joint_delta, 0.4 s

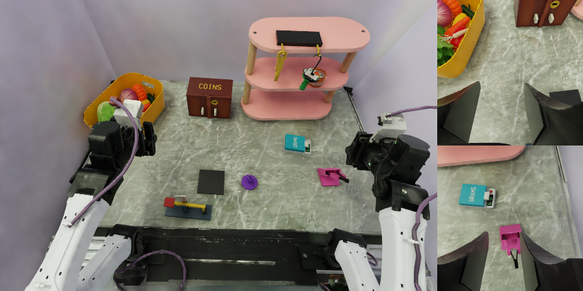R joints -18 40 45 -31 -12 -7, 255 -352 239, 91 -6 -42, -7 -100 1, 40. L joints -7 43 45 -23 2 1, 281 269 246, 92 -14 -36, -15 -99 1, 55. Camera -144 44 846, 55 1 -83, 2 -100 1

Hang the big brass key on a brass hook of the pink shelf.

R500500500500500500499 L501491497511501499501
